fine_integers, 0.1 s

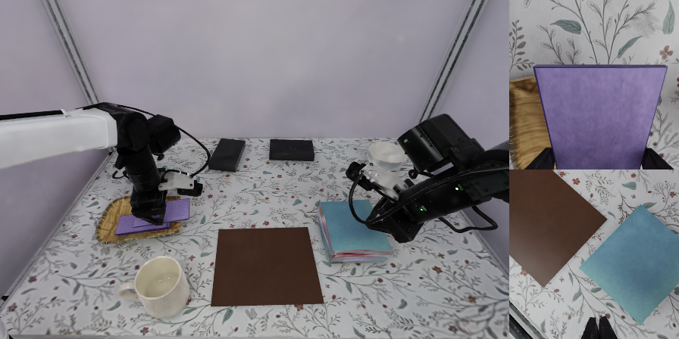R 246 -226 175, 33 35 -87, 73 -69 0, 0. L 332 230 101, 4 -1 -100, -98 -20 -4, 64. Camera -81 -20 578, 77 4 -64, 4 -100 -1
24625,-22589,17530,-26275,-11318,-6813,0,33175,23027,10104,-24237,19707,-645,6414

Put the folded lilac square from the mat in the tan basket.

24625,-22577,17554,-26266,-11319,-6821,0,35274,26583,10836,-24003,19561,-1397,6308
